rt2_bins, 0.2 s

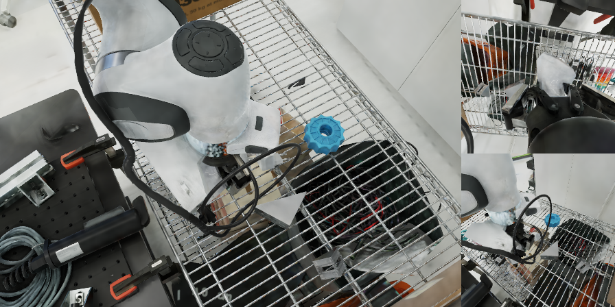R 516 -20 81, 0 0 -100, -21 98 0, 58. Camera 425 -248 703, 18 37 -91, 90 -44 0

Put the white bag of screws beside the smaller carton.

0 128 126 128 128 128 125 201
